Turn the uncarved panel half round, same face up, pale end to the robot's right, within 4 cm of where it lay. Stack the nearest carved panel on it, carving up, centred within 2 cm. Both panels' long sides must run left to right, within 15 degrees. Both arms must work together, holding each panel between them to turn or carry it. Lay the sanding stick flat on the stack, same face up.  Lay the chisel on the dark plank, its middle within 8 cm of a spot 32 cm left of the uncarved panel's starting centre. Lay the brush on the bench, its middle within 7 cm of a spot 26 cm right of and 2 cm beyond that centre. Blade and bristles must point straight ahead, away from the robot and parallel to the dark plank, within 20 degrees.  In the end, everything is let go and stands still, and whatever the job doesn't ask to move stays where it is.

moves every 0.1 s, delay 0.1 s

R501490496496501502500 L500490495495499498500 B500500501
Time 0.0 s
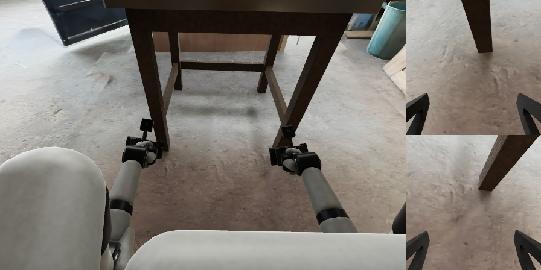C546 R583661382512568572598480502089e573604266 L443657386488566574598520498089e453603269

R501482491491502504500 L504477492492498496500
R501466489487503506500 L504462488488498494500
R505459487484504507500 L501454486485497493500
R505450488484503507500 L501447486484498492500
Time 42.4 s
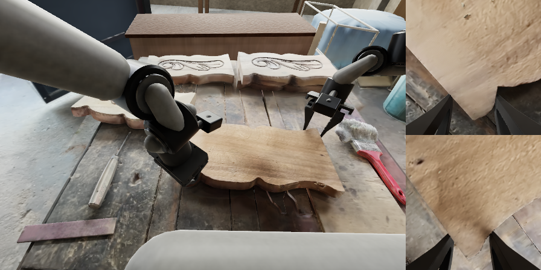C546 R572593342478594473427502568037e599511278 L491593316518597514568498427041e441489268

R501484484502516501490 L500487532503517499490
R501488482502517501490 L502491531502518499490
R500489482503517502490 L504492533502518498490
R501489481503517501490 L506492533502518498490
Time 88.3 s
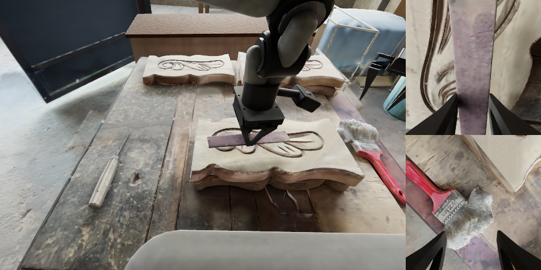C546 R598572344480595478426500568053e596506279 L526580324500600499509499400030e463495293

L525499508e524499504
L526498510e526498503
L524498505
L518499504
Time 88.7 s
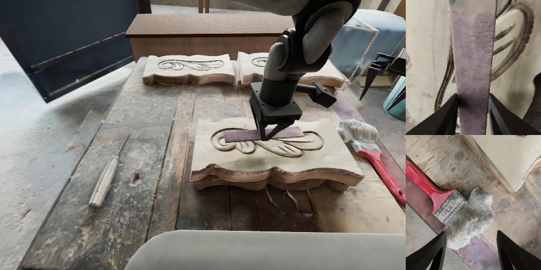C546 R598572344480595478426500568053e596506279 L535580328500600500509500400030e471496295

L512498503
L507501500
L505504500
L504505501e505499499
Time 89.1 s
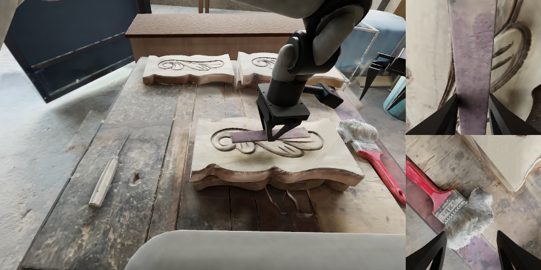C546 R598572344480595478426500568053e596506279 L536582328500600499509499400030e474497296

L505505501e506498499
L505503501
L506502502
L504502501
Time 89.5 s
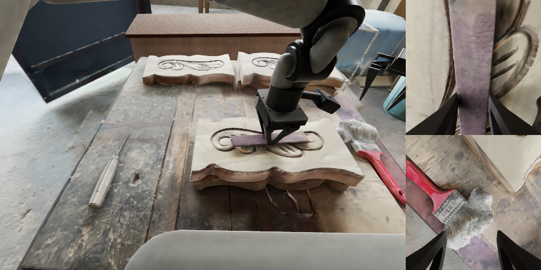C546 R598572344480595478426500568053e596506279 L537585328499600499509499400030e475498296

L504499501
L504498501
L504498501
L504498501
L504498500
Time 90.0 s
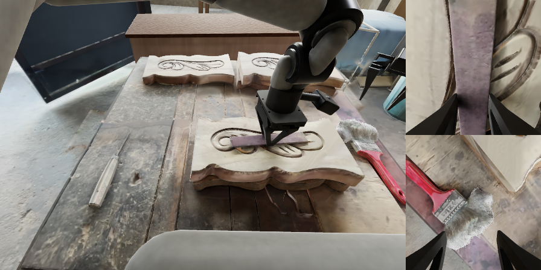C546 R598572344480595478426500568053e596506279 L537585328500600499509499400030e475498296

L503498500
L502498500
L502498500
L501498500
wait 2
L500499500500500500521
L500499500500500500521
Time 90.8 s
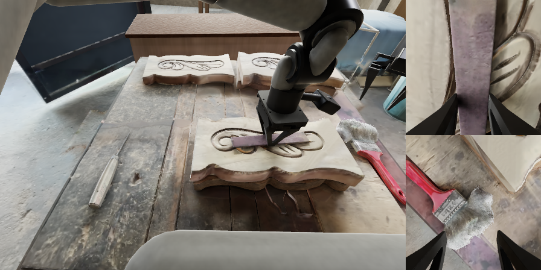C546 R598572344480595478426500568053e596506279 L537585328500600499509499400036e475498296

L500499500500500500514
hold
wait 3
L500484500
L500468500
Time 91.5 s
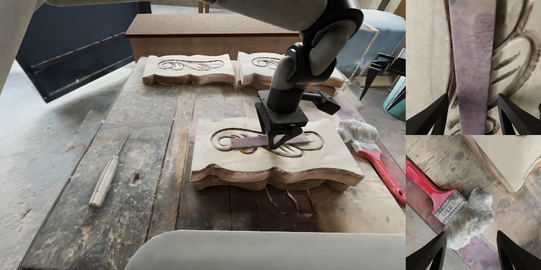C546 R598572344480595478426500568053e596506279 L538585328500600499509499400050e475497295

L501458501
L497460504
L496477502
L498491501
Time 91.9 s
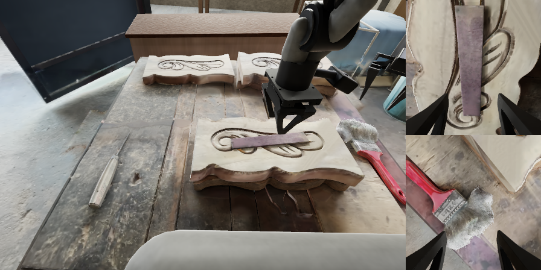C546 R598572344480595478426500568053e596506279 L539571328501600499508499400050e475492291

L498499500
L498499500
L498500500
L498500500
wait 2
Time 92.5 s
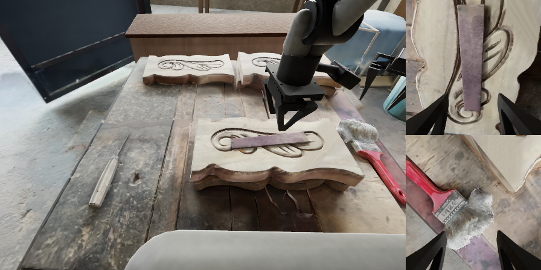C546 R598572344480595478426500568053e596506279 L538571328500600499508499400050e475491290

hold
hold
hold
hold
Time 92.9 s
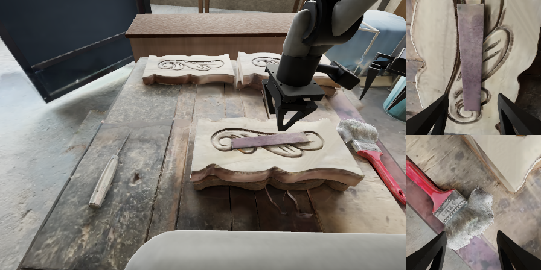C546 R598572344480595478426500568053e596506279 L538571328500600499508499400050e475491291

hold
hold
hold
hold
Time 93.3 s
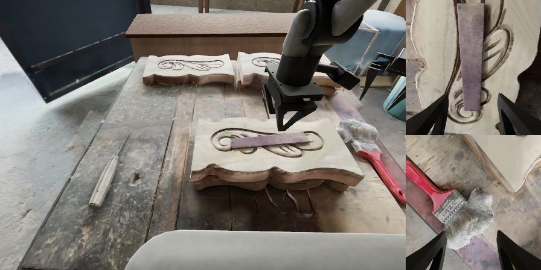C546 R598572344480595478426500568053e596506279 L538571328500600499509499400050e475491291

hold
hold
hold
hold
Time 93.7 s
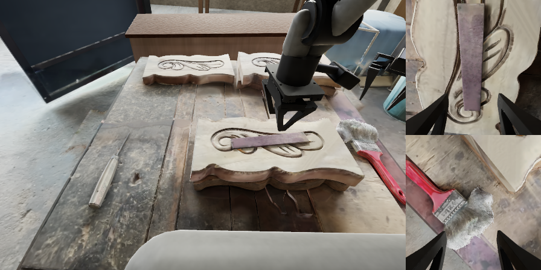C546 R598572344480595478426500568053e596506279 L538571328500600499509499400050e475491291

done
